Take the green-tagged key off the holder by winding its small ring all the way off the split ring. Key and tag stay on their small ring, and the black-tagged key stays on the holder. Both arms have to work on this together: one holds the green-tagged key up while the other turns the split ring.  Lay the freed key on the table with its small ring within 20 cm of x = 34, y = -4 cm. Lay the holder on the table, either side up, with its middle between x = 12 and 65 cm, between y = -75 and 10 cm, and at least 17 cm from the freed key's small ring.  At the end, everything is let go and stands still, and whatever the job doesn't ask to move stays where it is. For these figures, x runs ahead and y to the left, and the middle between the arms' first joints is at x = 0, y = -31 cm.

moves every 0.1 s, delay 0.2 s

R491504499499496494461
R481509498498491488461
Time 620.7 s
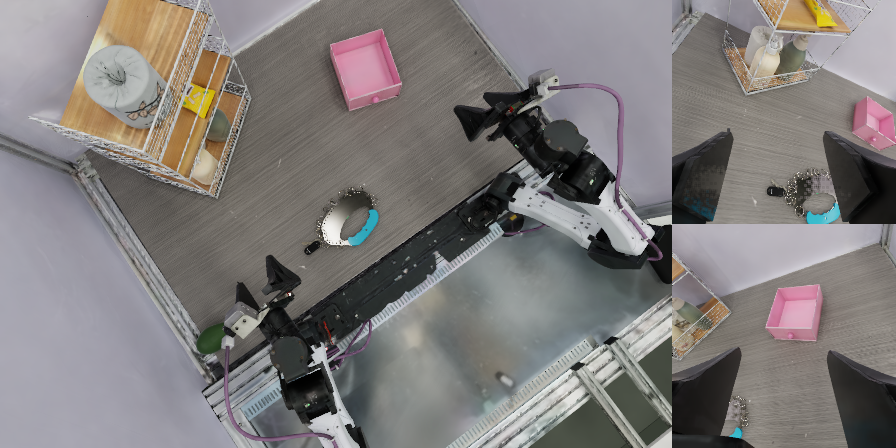C584 R567714339444516581580534549085 L454720251440515578567456560085

R472513496498487482472
R469512495499484479500
R471506491501483480500
R474501490502482482500
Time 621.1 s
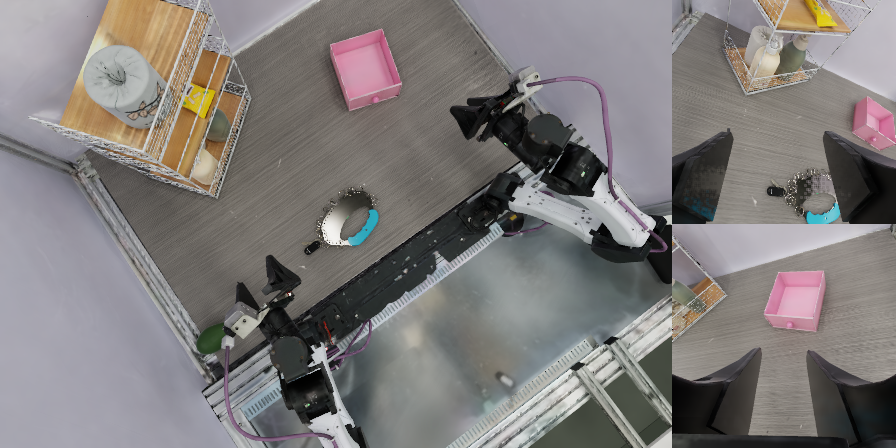C584 R561720339440526576580527554046 L454720251440515578567456560085

R474501488503482482500
R474503487503481482500
R474506486503481482500
R475506485503480482500
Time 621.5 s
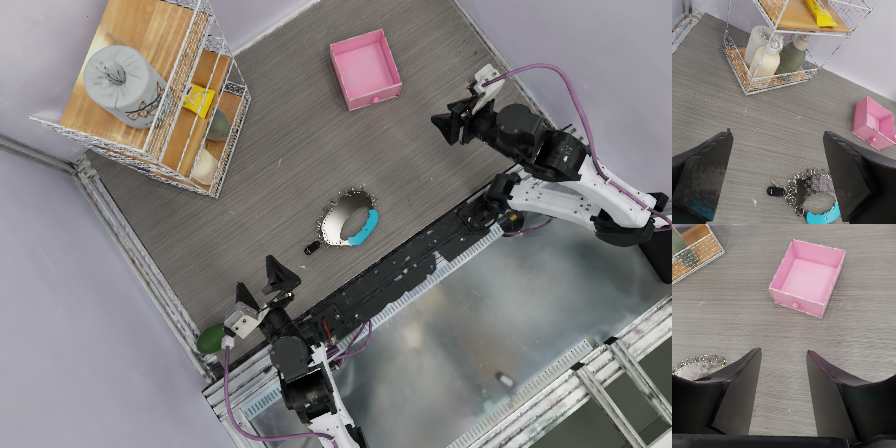C584 R552725337435541564573511567046 L454720251440515578567456560085

R475506484503480483500
R475505483504480484500
R476506481504479484500
R477506481504479484500
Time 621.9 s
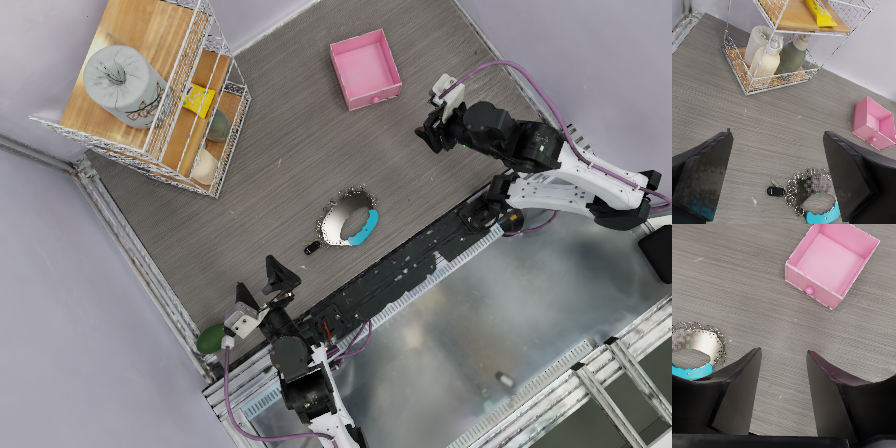C584 R543732332434555551560498580046 L454720251440515578567456560085

R477507480504479484500
R478506479504479485500
R478507478504478485500
R479509477503478485500
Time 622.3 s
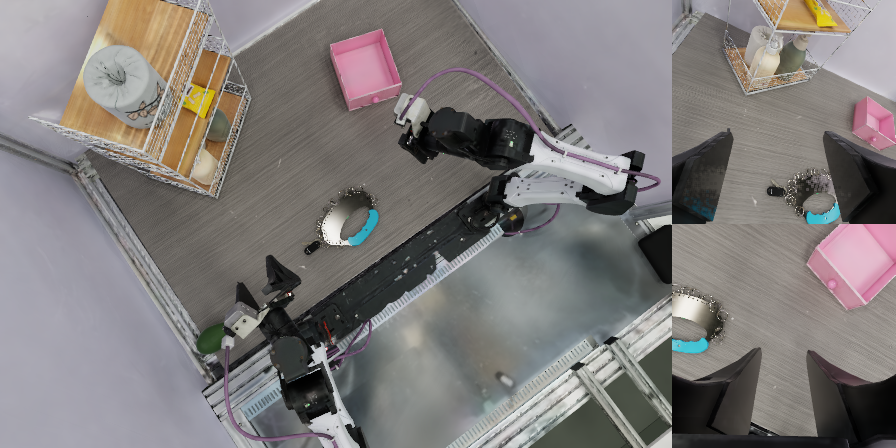C584 R535738327437567540544488589046 L454720251440515578567456560085

R480510476503477485500
R481510475503477486500
R482511474503477486500
R483511473503477486500
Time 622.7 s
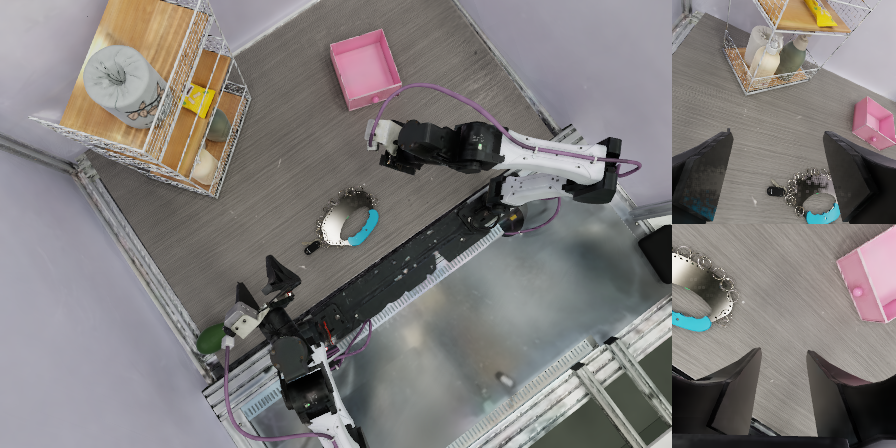C584 R528745320443577528521481596046 L454720251440515578567456560085

R484512472503477486500
R485513471503476486500
R487514471502476486500
R489515470502476486500
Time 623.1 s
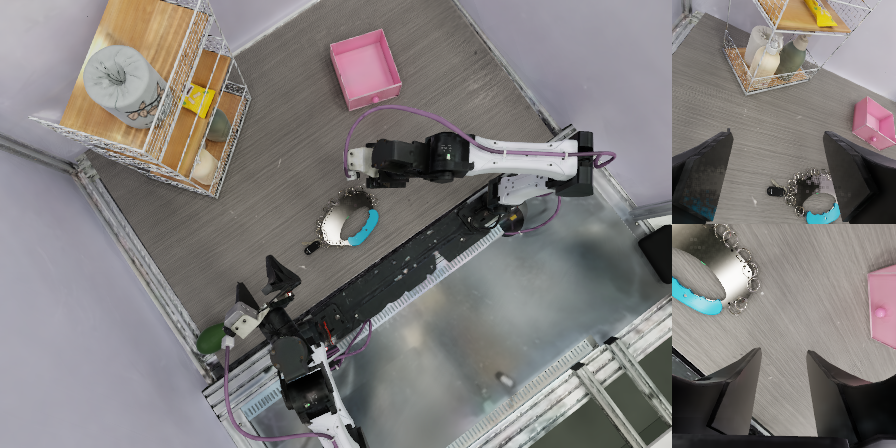C584 R523752312452586517497478598046 L454720251440515578567456560085

R490516470502476486500
R492516469502476485500
R493517468502476485500
R495517468502476485500
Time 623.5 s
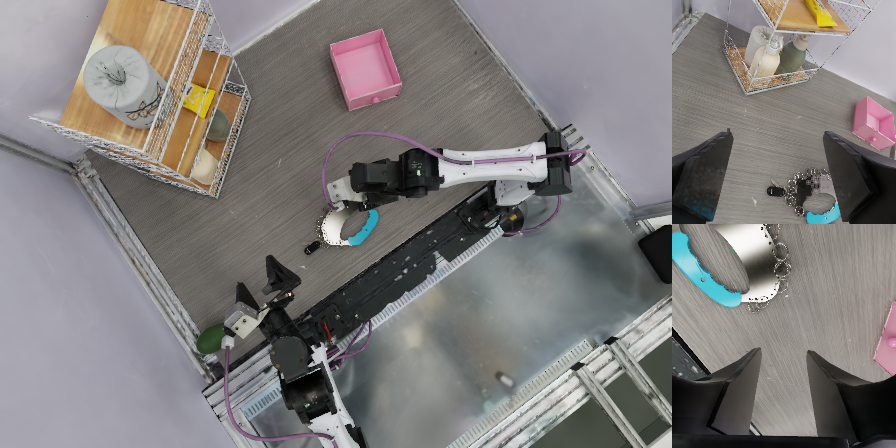C584 R519762301465593508468480593046 L454720251440515578567456560085

R498518468501476485500
R500519468501476485500
R501517470501477486500
R502515473501480487500
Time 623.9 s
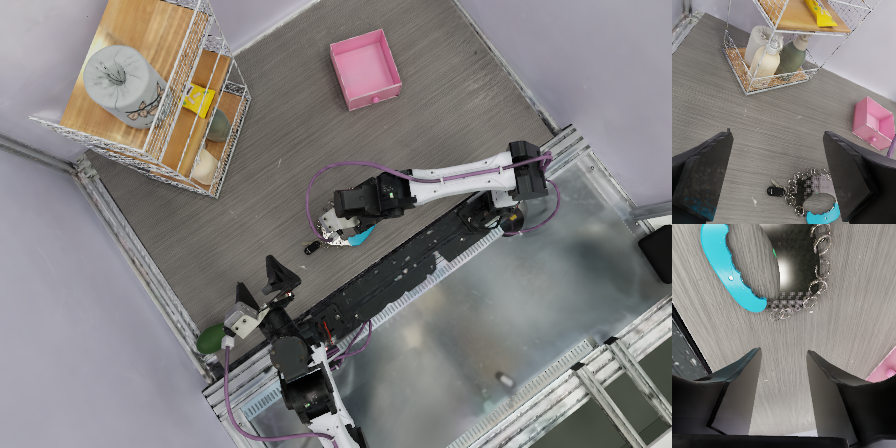C584 R517770292479598504446485583046 L454720251440515578567456560085

R503510477500483489500
R503503485500488493500
R504500488500490494500
R504499489500491495500
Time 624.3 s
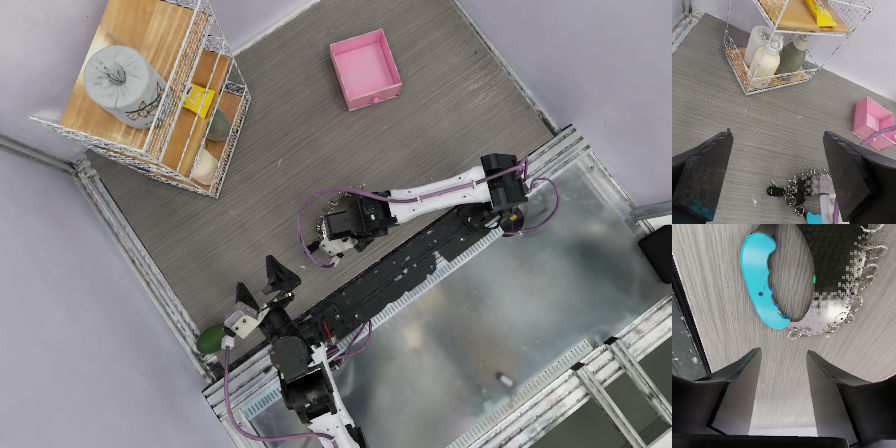C584 R516778284490600502430492571046 L454720251440515578567456560085

R504500488500491494500
R504501488500491494500
R504500490500492494500
R504499491500493495500
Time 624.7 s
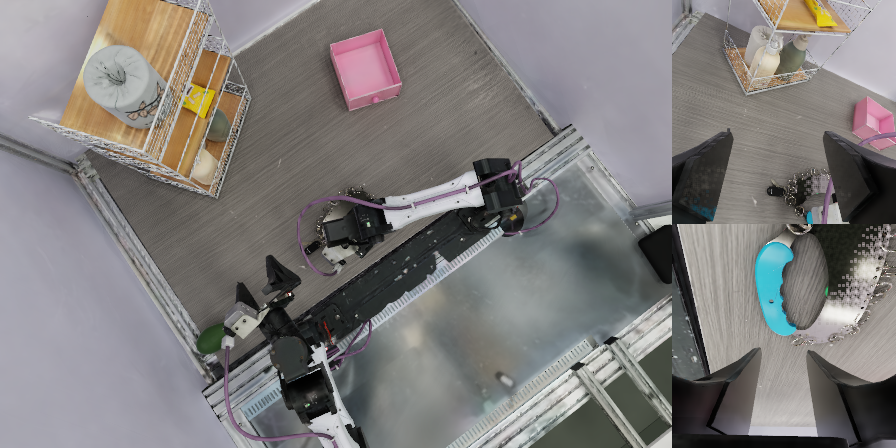C584 R517780281494600501425495566046 L454720251440515578567456560085

R504499491500493495500
R504499491500493495500
R504497492499495496500
R504494494499496497500
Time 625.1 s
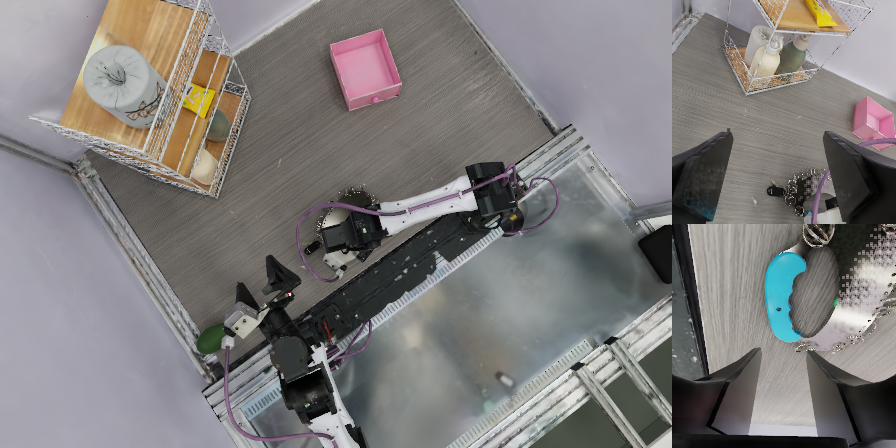C584 R517782279498600502422497562046 L454720251440515578567456560085

R504492496499497498500
R503492497500498498500
R503492497500498498500
R503492497
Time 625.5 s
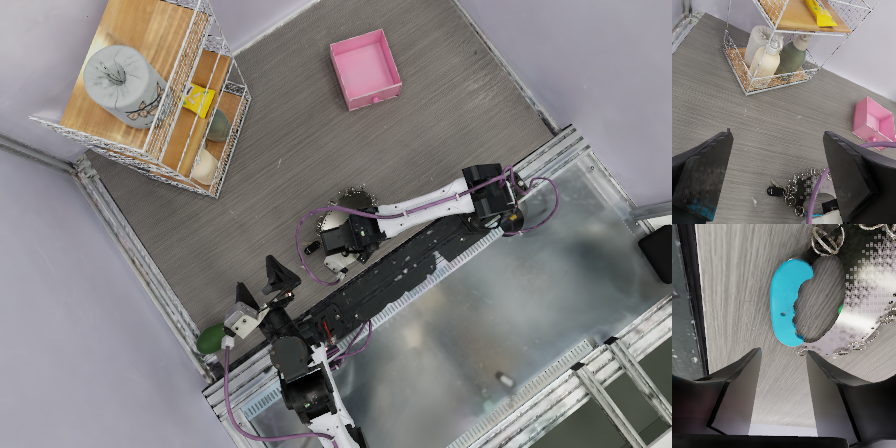C584 R517783278499600501420499560046 L454720251440515578567456560085

R503493497
R504496498
R503499500
hold
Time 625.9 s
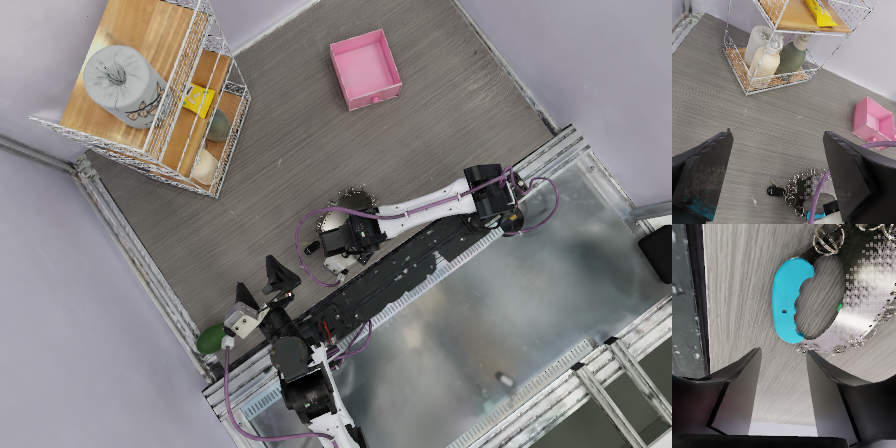C584 R517782278500600501419499559046 L454720251440515578567456560085

hold
hold
hold
hold
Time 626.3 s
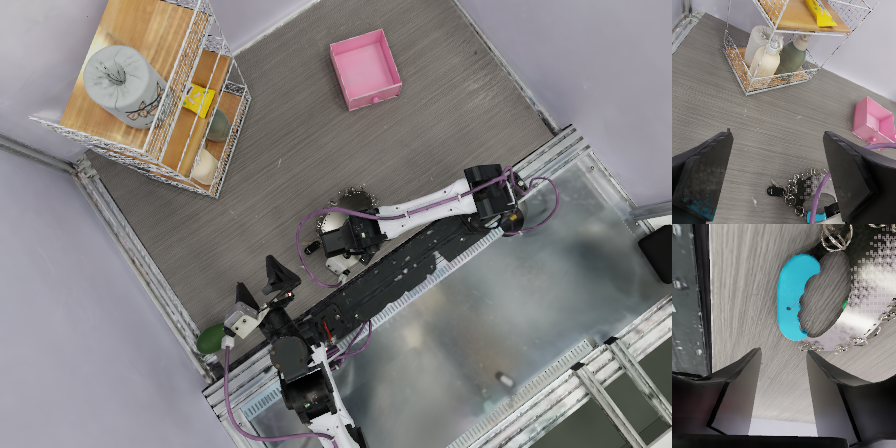C584 R518781278501600501419500559046 L454720251440515578567456560085

R498510501
R498518502
R498523503
R500522503
R502522504
R501520504
R501520505
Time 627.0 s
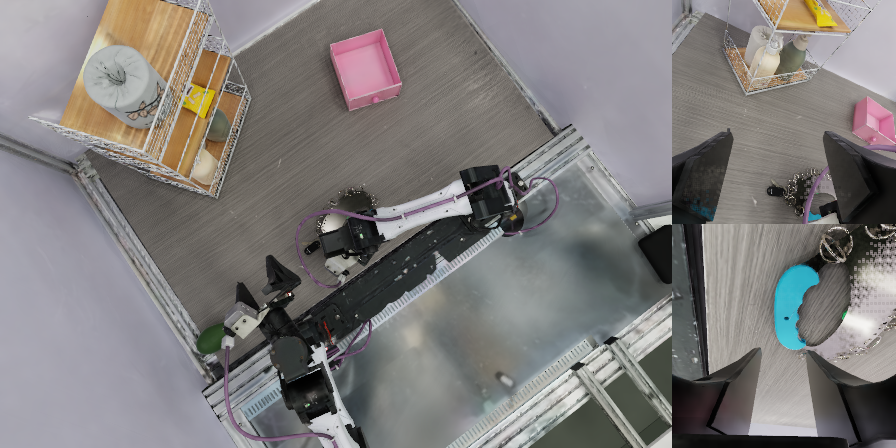C584 R518785277501600501419500558046 L454720251440515578567456560085

R502520505
R502519505
R502518505
R502518505
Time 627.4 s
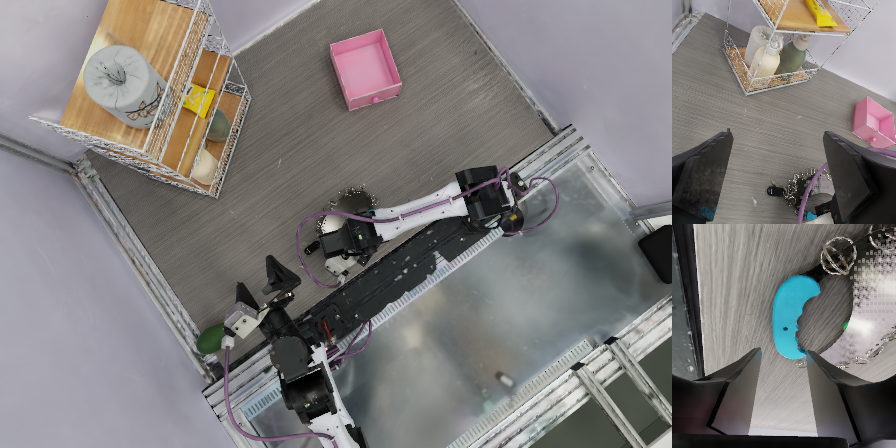C584 R517788277500600501418500558046 L454720251440515578567456560085

R503515505
R504513505
R504510505
R504509505
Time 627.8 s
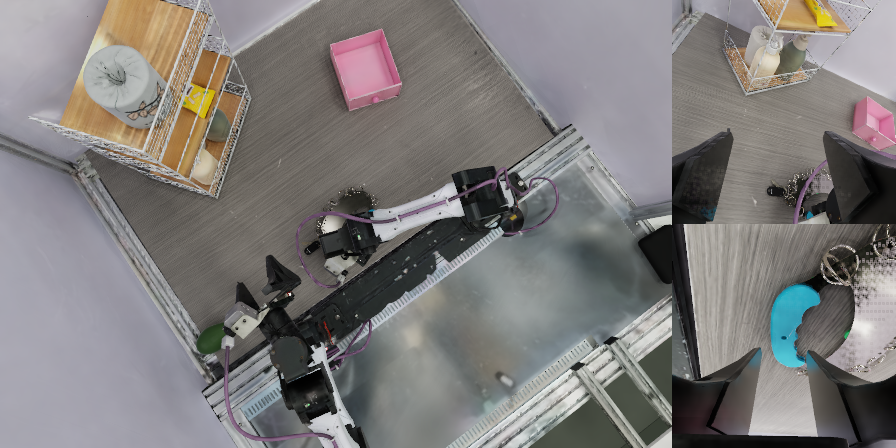C584 R517791277500600501418499558046 L454720251440515578567456560085

R505509505
R505509506
R504507505
R501503503
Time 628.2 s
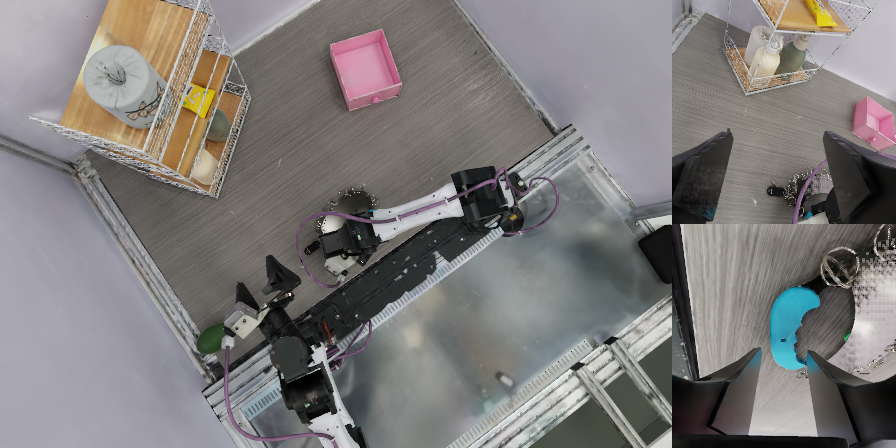C584 R517792278500600501418500558046 L454720251440515578567456560085

hold
hold
hold
R501503500
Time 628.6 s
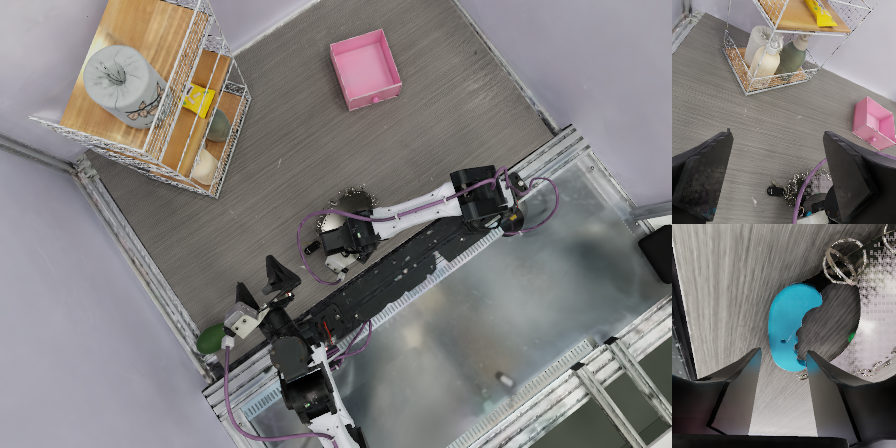C584 R518793279501600501419500559046 L454720251440515578567456560085

R502506500
R502508500
R501509500
R500509499
R499508499
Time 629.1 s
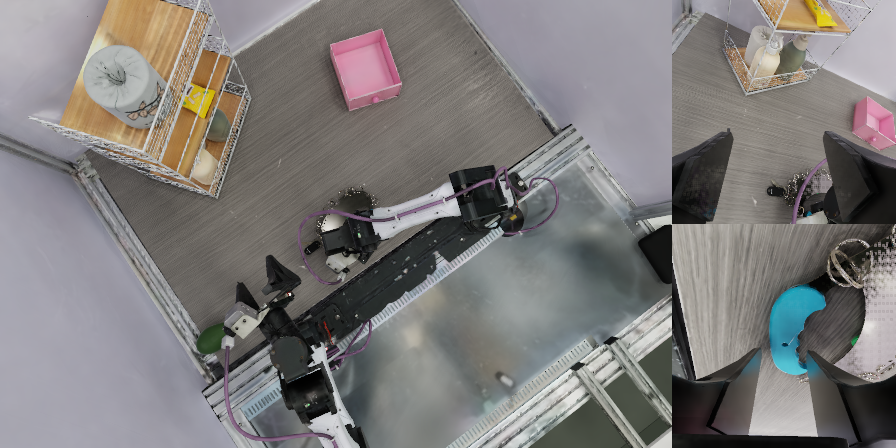C584 R518795279501600501419500559046 L454720251440515578567456560085

R499508499
R500509499
R500500500
hold
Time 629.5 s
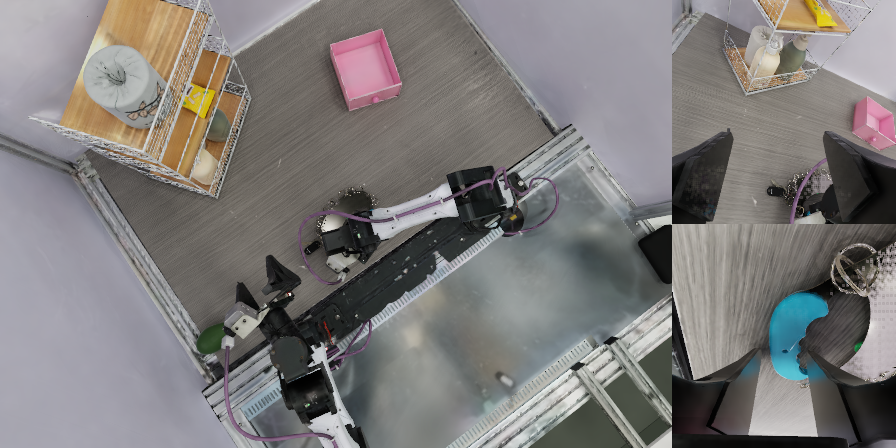C584 R518796279501600501419500559046 L454720251440515578567456560085

R500499500
hold
R500498499
R499497499
R499497499
R499496499500500501460
R499496499500501501460
R499496499500501501466
R499496500500501501472
R499496500500500501472
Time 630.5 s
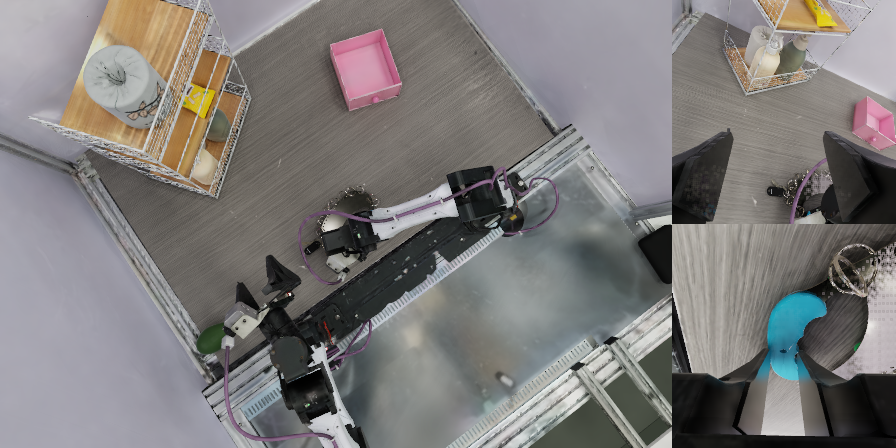C584 R518796279501600501419500559028 L454720251440515578567456560085

R499496500500500501472
R499496500
R499496500
R499496500
R499496500
R499496500
R499496500
R499496500
R499496500
R499496500
R499497500
R500497500
R499497500
R499497500
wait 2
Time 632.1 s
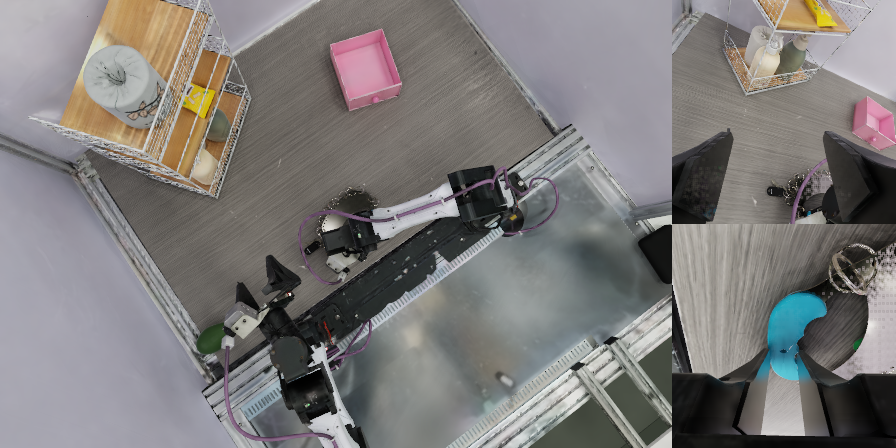C584 R518796279501600501419500559029 L454720251440515578567456560085

R497491501 L502504506493504502460
R495482502 L503508512487508504460
R493474504 L505512517481513506460
R491469504 L506513519478516508487
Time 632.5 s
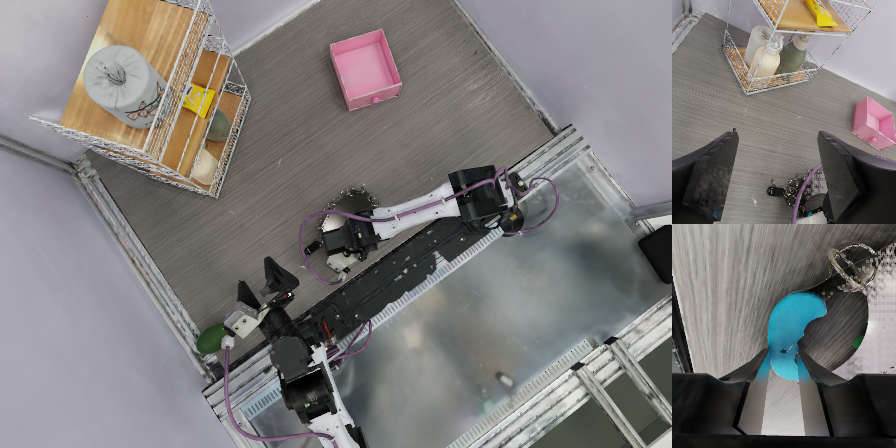C584 R519795279501600501419500559029 L454721251440516578567457560060

R495468511500494500490 L508512518478518509492
R499469517500487499490 L509510516479519510500
R502471523500481498490 L510509515480520510500
R503471526500477499490 L510509515481521509500
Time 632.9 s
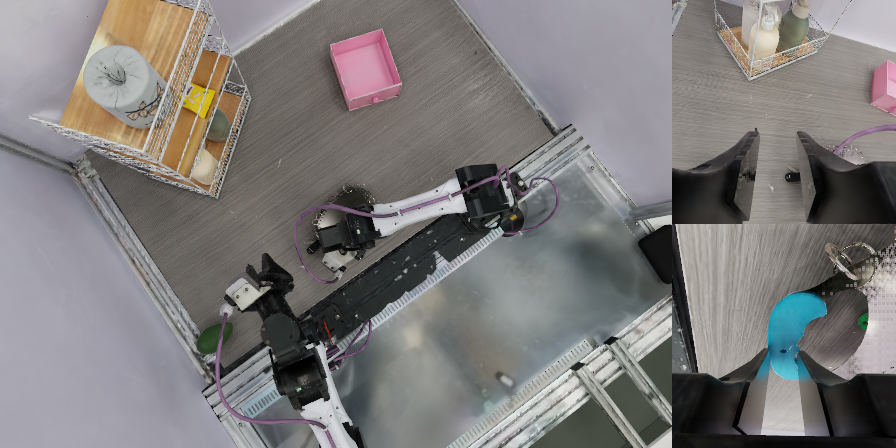C584 R516786280499600501418499558029 L455726257449530581576473558034

R501472527500475499490 L510510515481522509500
R500473527500474500490 L511510515482522508500
R499475529500474500490 L511510514483523508500
R499478530500473499490 L511509514484523507500
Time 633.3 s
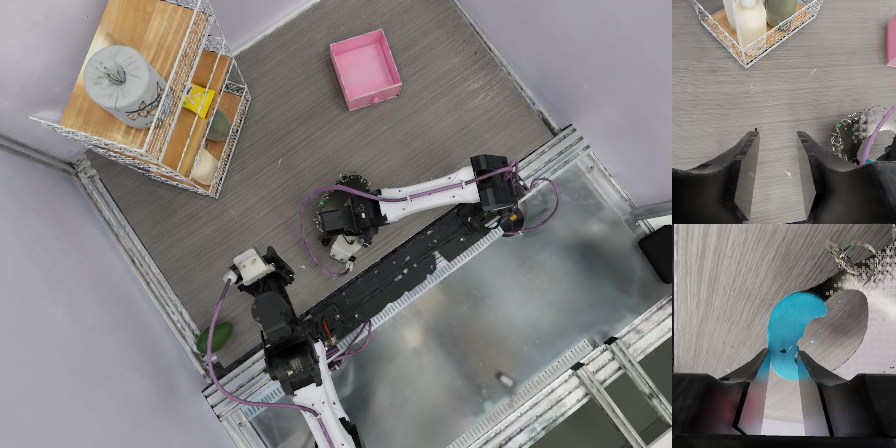C584 R517778288500600501409500542029 L457730263461543581587489548034

R499480532500473499490 L511508514486524507500
R499481533500473499490 L511508514487524506500
R499483535500472500490 L512508513488525506500
R499483536499472500490 L512508513488525505500
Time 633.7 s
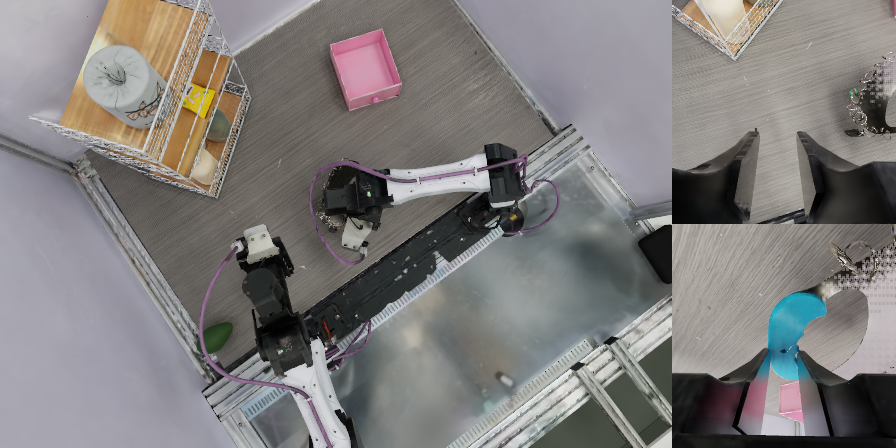C584 R518771298501600501402501522029 L458734268474555579595500532034

R499485538499472500490 L513507513490525504500
R498486539499472500490 L512507513490525504500
R498489539499472500490 L513508513491526503500
R498491540499471500490 L513507512492526502500
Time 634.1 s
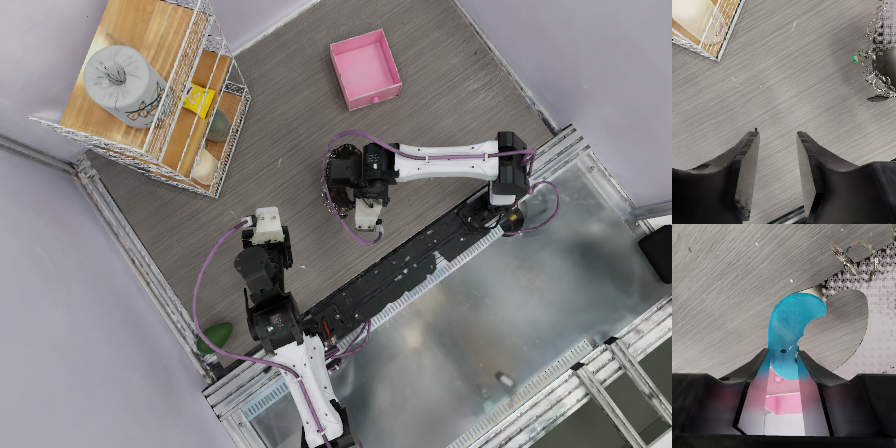C584 R519767311501600501400501500029 L460739272487565575599506511034

R497494526499477500490 L514507512494526501500
R497496512499484500490 L515507512494526500500
R496497501499489500490 L516506512496526499500
R495498496500492501490 L516505513496526499500
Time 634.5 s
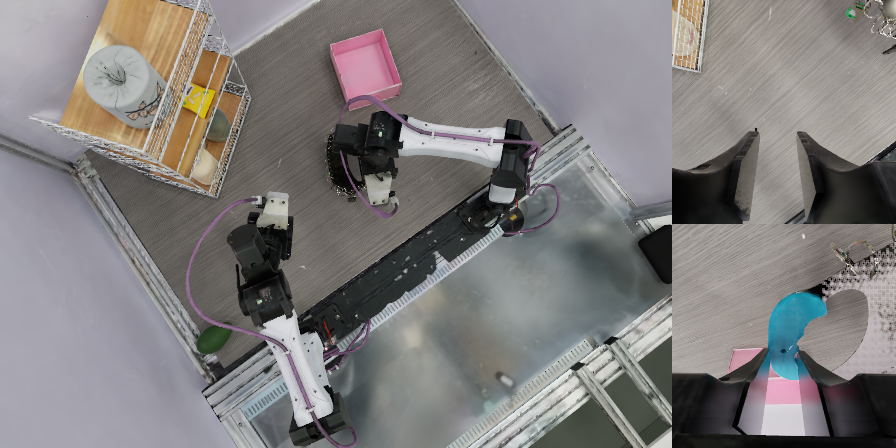C584 R520764323502600500402502481029 L462744277502574568599507490034

R495498496500495501490 L516506512497526498500
R496499496500497501490 L516507511497526497500
R496499496 L518507511498526496500
R497499498 L518506512499526495500
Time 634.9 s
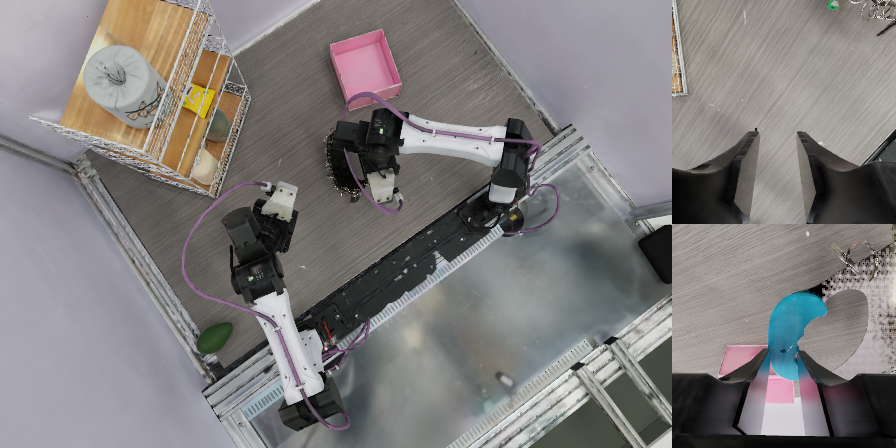C584 R520764324502600500403502475029 L464748282516578561595505469034

R497500499 L519506511500525494500
L519506511501525493500
L520506511501525492500
L520506511502524491500
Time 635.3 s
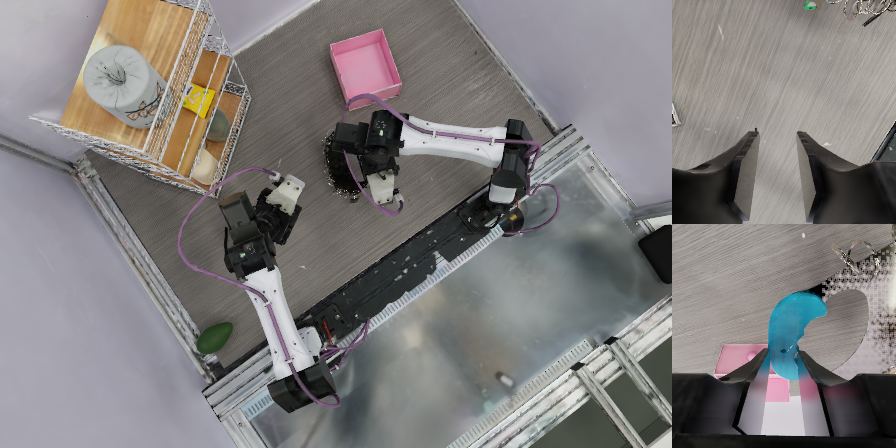C584 R519763323501600501404501473029 L467753286530579554587501451034

L520505511502523490500
L521505510503523489500
L521504510504522488500
L521504510504521488500
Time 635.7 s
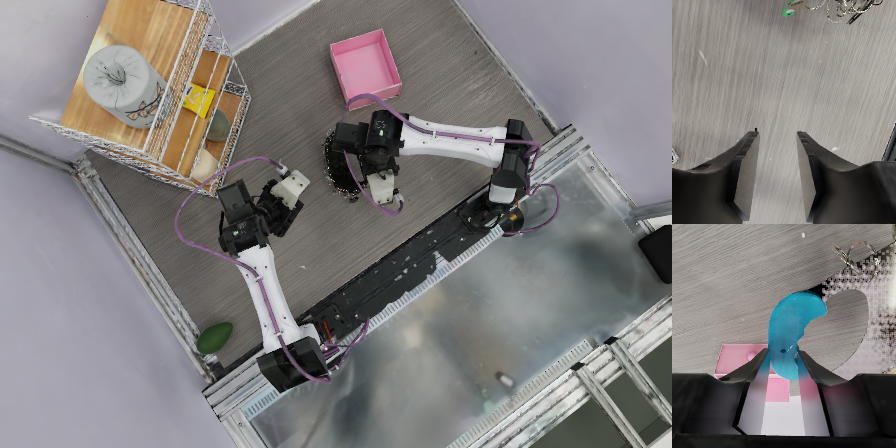C584 R519763323501600501404501473029 L469757290543578546576496435034

L522504510505520487500
L522503510505520486500
L522503510506519486500
L522503509506518485500
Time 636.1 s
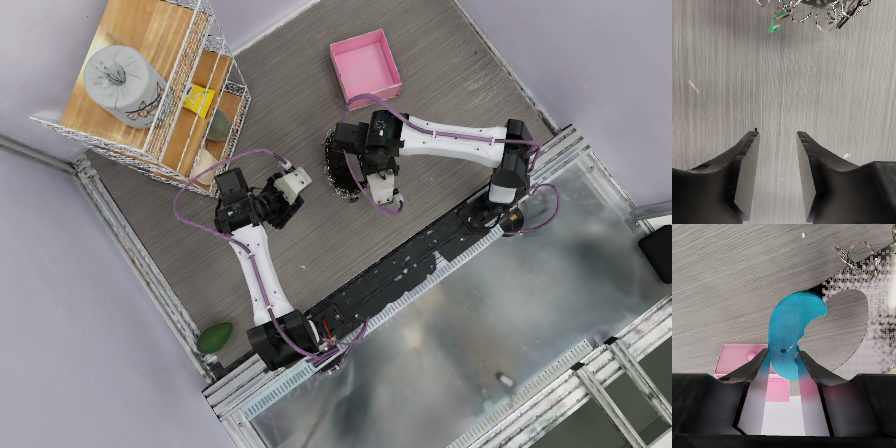C584 R519763323501600501404501473029 L472762295556573539563492423034

L522503509507516484500
L523501509507516484500
L522501510508514483500
L522500511508514483500
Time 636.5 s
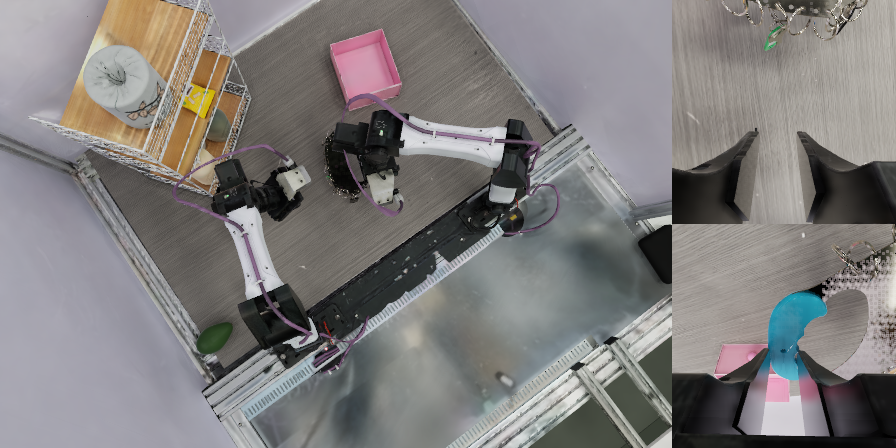C584 R519763323501600501404501473029 L474767299567567533551492414034

L521500509508512483500
L520498508507510484500
L519495506506508485500
L517490503505506487500
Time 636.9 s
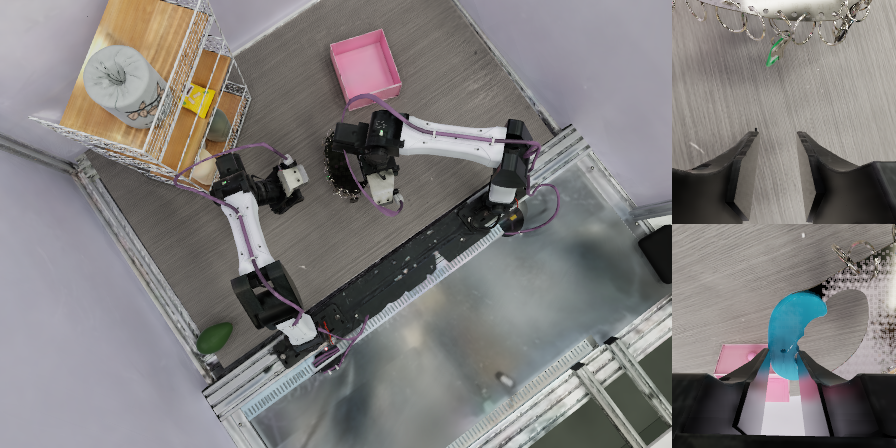C584 R519763323501600501404501473029 L476771303575559529541493409034

L516489502504504488500
L516490501503504488500
L516492502503504487500
L515495503502504487500
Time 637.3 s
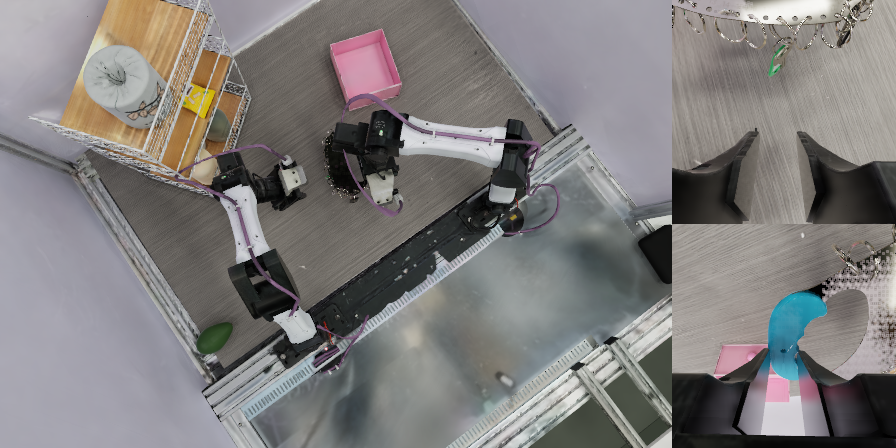C584 R519764323501600500404501473029 L477773305581553527534496406034

L515495501502503487500
L514491499501502489500
L513487498500501490500
L512486497499501491500
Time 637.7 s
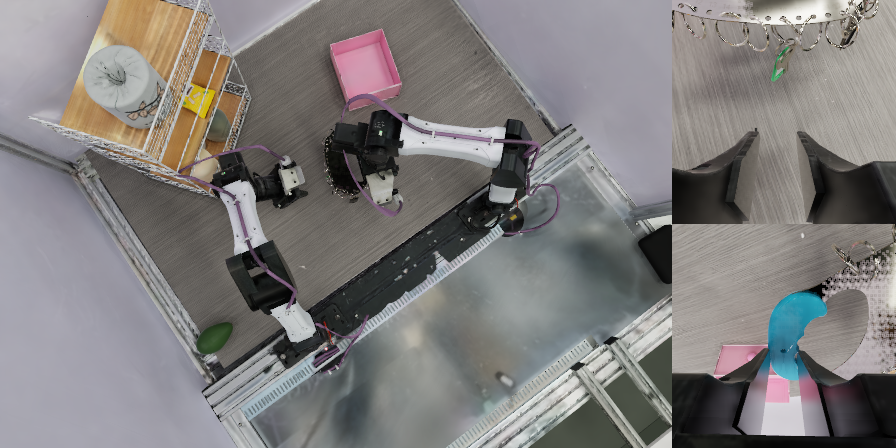C584 R519764323501600500404501473029 L478775307584548526531497405034

L512487497499500492500
L511488497499500492500
L511490496498500493500
L509492496498500494500
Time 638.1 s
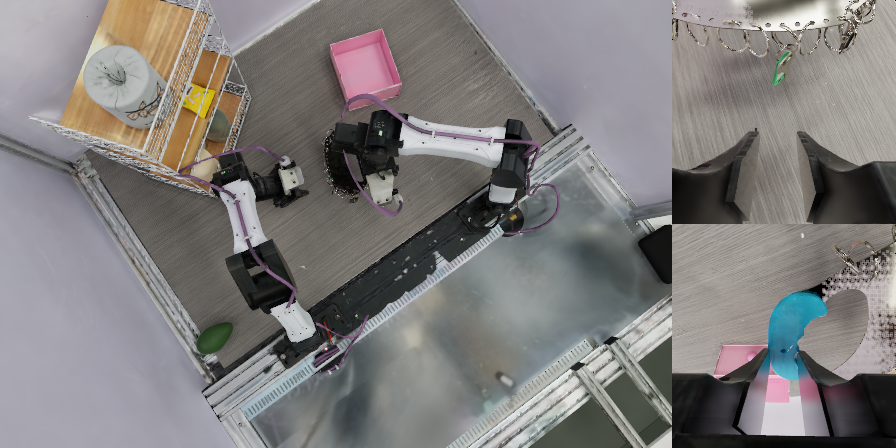C584 R519764323501600500404501473029 L479774307585546526531498405034

L506494497498500496500
L503497499
L500499500
hold
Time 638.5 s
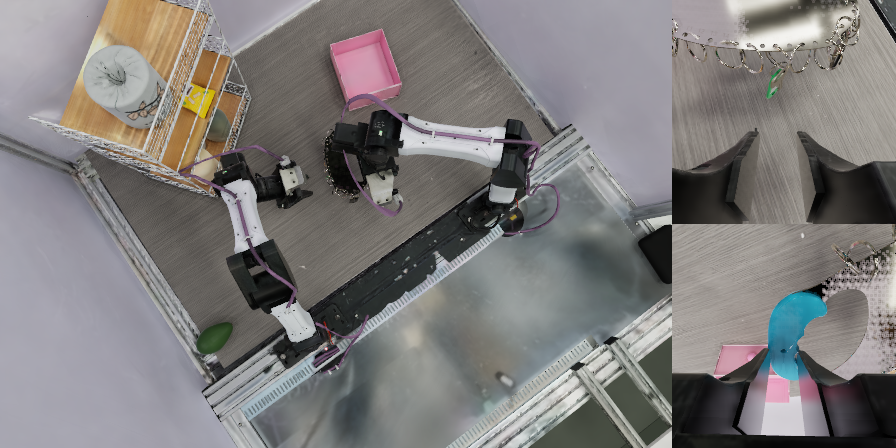C584 R519764323501600500404501473029 L481772307587541526530495405034

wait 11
L500503502501501500500
L500505504502501498500
L501507506503502497500
L502508506504502496500
L504506505504502495500
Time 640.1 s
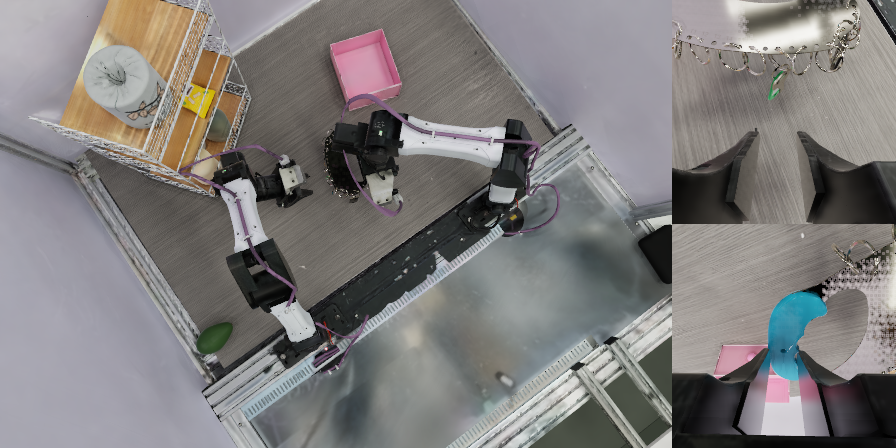C584 R519764323501600500404501473029 L481772307588540526530495405034

L504501503503501495500
L504497502503501496500
L504495500502500496500
L504495499501500496500
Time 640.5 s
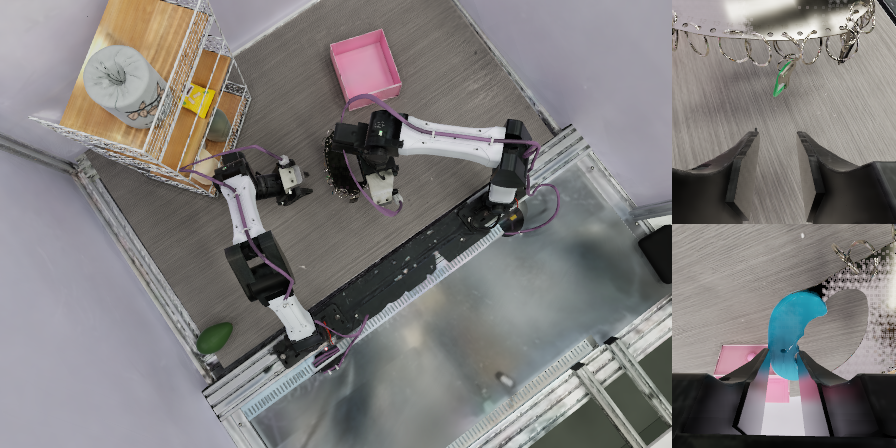C584 R519764323501600500404501473029 L481775309589538525528497404034

L504496498500500496500
L504496498499500497500
L503497498499500497500
L502498499
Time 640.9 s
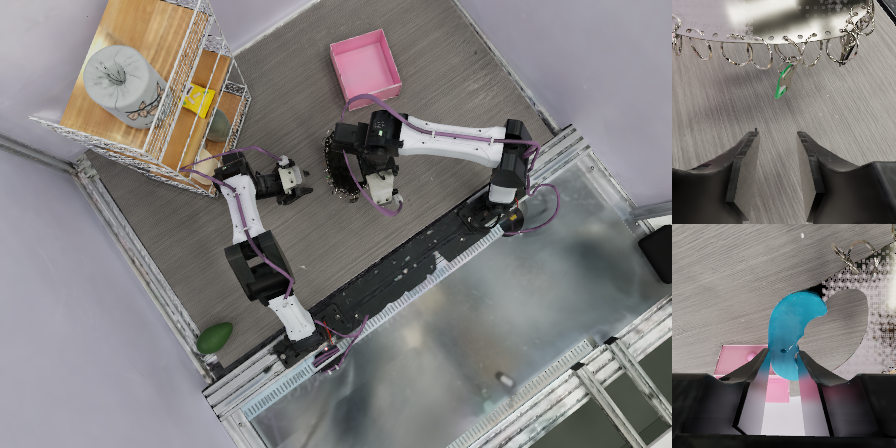C584 R519764323501600500404501473029 L482775309589537525528499404034

hold
hold
hold
hold
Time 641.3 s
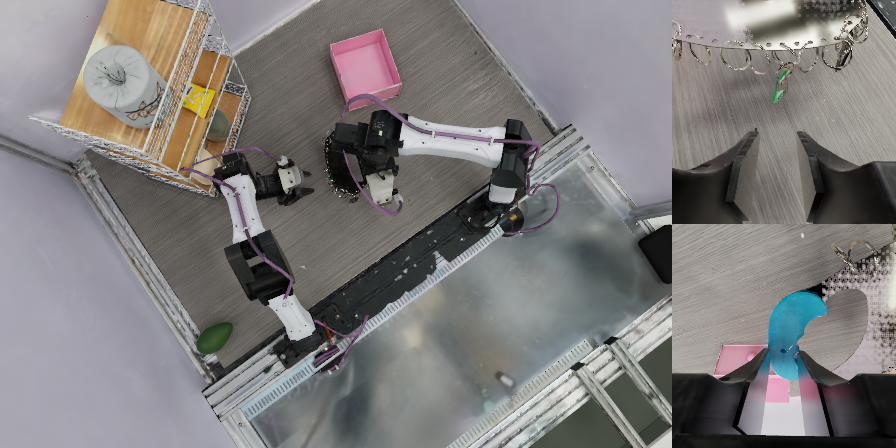C584 R519764323501600500404501473029 L482774309590535525528497404034

hold
L509505504
L517508506
L523510508
L522510507
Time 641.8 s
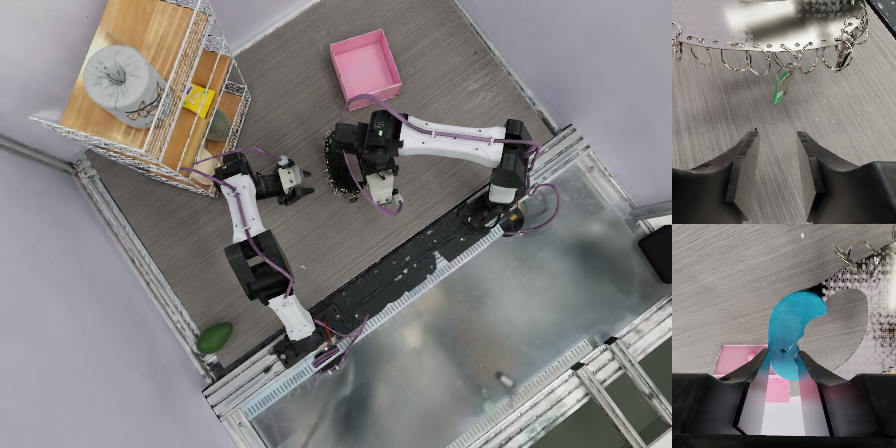C584 R519764323501600500404501473029 L483774309590535525527498404034

L514504507
L509497508503497501500
L507494507503497501500
L508491505503497501500
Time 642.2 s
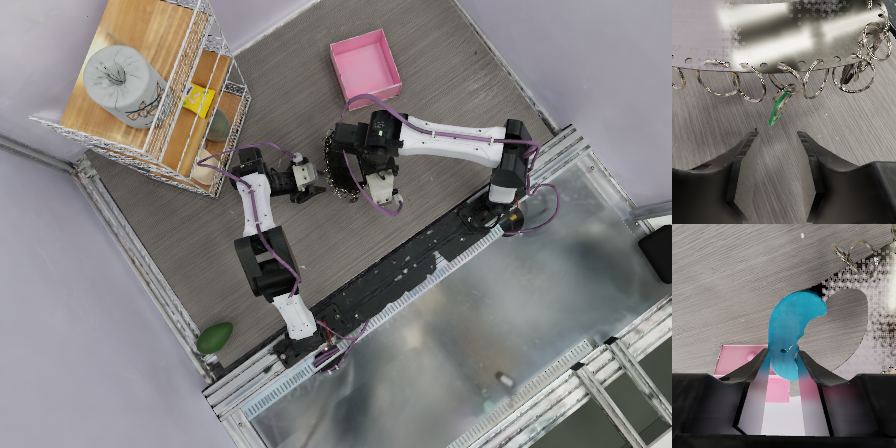C584 R519764323501600500404501473029 L490779311591535522526495403034

L509488505504498501500
L509488504504498501500
L509489505504498501500
L507490504503498501500
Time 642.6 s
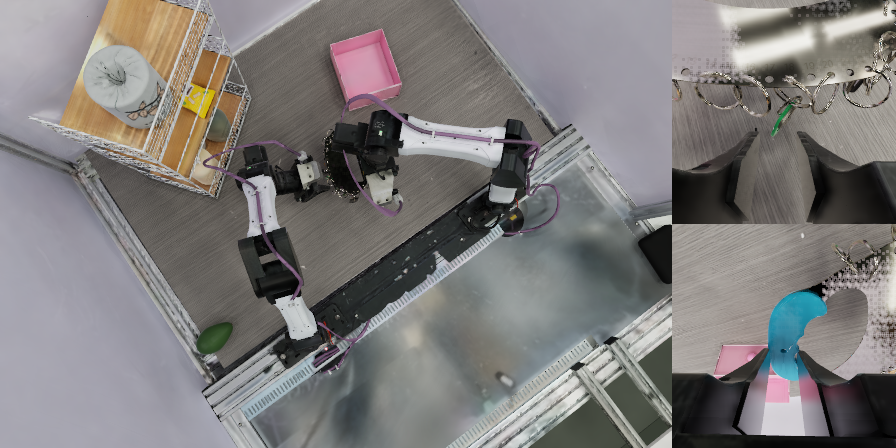C584 R519764323501600500404501473029 L493780312591536523527494404034

L504490503503499501500
L501490502503499501500
L500490501503499501500
L499490501504499501500
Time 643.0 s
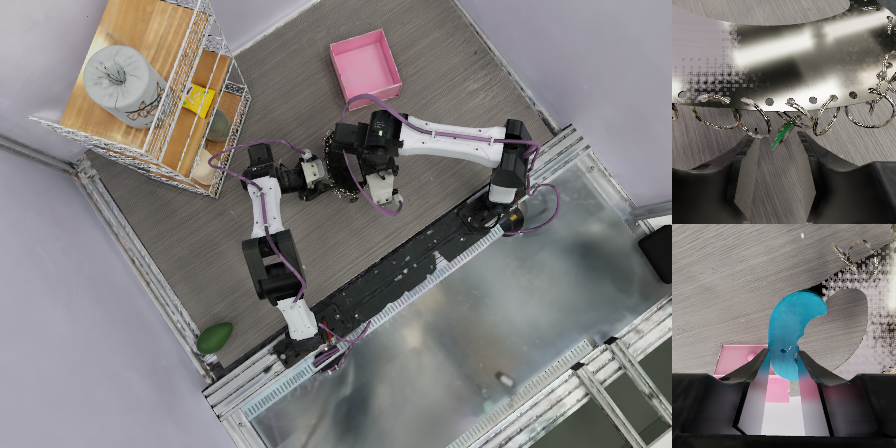C584 R519764323501600500404501473029 L495780312591536523527494404034

L499490501504499501500
L500491500503499501500
L500494500
L500498500
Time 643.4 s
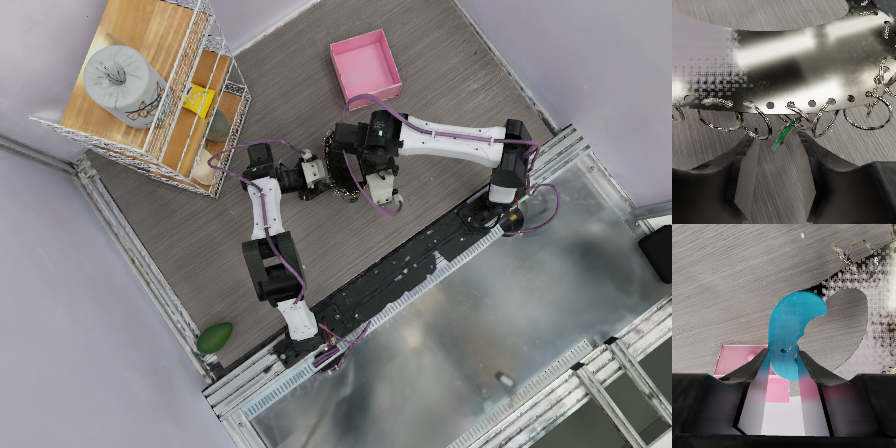C584 R519764323501600500404501473029 L495778313590536524528495404034

hold
L500503499
L500503499
L500503499
